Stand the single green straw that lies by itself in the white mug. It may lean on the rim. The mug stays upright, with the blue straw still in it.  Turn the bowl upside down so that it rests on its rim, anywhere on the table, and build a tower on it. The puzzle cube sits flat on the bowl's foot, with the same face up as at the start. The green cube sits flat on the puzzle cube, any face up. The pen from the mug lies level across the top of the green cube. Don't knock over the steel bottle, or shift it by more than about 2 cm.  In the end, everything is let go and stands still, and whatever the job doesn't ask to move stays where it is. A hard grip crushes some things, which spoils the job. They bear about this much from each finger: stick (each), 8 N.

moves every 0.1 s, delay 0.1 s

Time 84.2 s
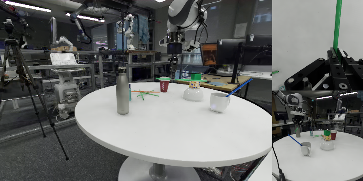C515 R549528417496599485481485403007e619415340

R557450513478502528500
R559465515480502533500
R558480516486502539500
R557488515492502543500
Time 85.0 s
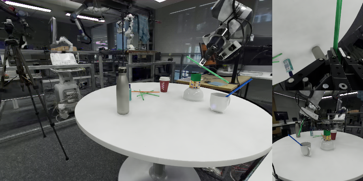C515 R590513429432567470496455411007e638412344

R540492517521507541500
R536487517523507537500
R526488515521506529500
R518490513518504523500
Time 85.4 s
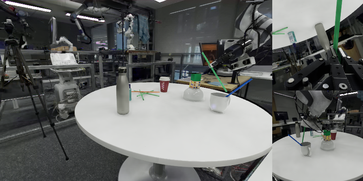C515 R605513432411543487500471404007e642414348

R508499510513502516500
R502506508510501511500
R498515506507500508500
R498519505506499507500
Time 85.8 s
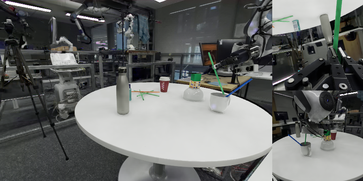C515 R608516433407536492500477403007e644416352

R499525505505499507500
R500530506505500506500
R500528507505500506500
R500525508505500506500
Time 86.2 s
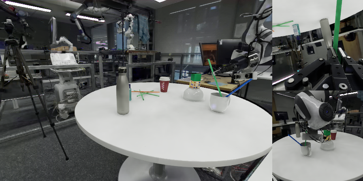C515 R609527432407535492500477403007e643419358

R499519509505500506500
R499514511505500506500
R499510512506500506500
R499507513506500506500
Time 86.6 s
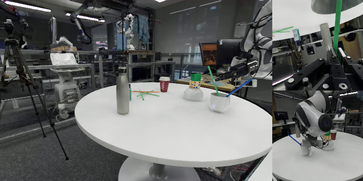C515 R609535431407535491501477403007e642423363

R498502513506500506500
R498497513505500505500
R497493513505500505500
R497492513505500505500
